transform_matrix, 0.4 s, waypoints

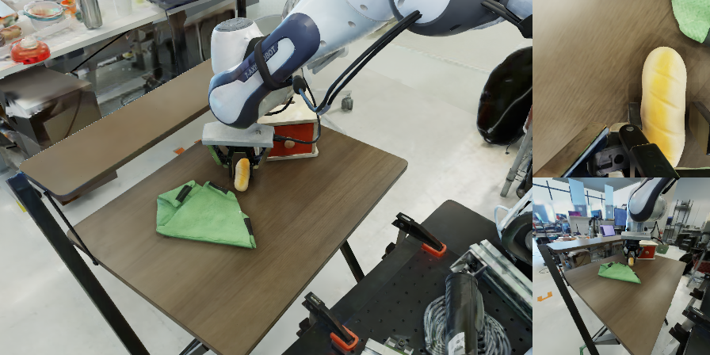R 697 5 17, 0 0 -100, 71 71 0, 42. Camera 54 504 714, 56 -50 -66, -67 -74 0
matrix: -0.709 0.706 -0.004 0.697 0.706 0.709 -0.002 0.005 0.002 -0.004 -1.000 0.017; gripper: 0.042

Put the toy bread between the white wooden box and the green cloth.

matrix: -0.708 0.706 0.001 0.695 0.706 0.708 0.002 0.005 0.001 0.002 -1.000 0.054; gripper: 0.062
